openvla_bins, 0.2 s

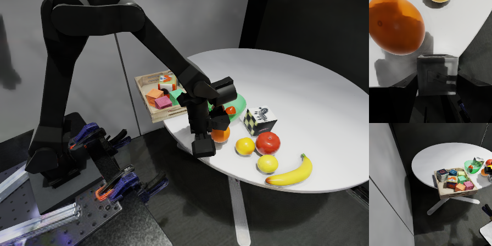R 57 67 590, 15 69 71, 6 71 -70, 50. Camera 501, 0 -71 -70

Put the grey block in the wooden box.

127 125 125 128 128 128 136
